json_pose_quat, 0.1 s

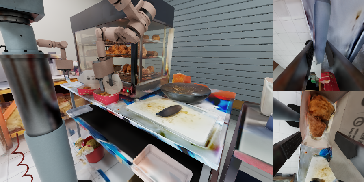R 359 -67 116, 15 11 -98, 96 22 17, 78. L 338 631 86, -10 -19 -98, 99 -13 -7, 26. Camera -74 -723 335, 71 63 -31, 67 -75 0
{"right": {"position": [0.359, -0.067, 0.116], "rotation": [0.023, 0.618, 0.781, 0.088], "gripper": 0.078}, "left": {"position": [0.338, 0.631, 0.086], "rotation": [0.038, 0.746, 0.657, -0.098], "gripper": 0.026}}

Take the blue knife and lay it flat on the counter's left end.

{"right": {"gripper": 0.079}, "left": {"position": [0.366, 0.674, 0.063], "rotation": [0.079, 0.705, 0.698, -0.096], "gripper": 0.000}}
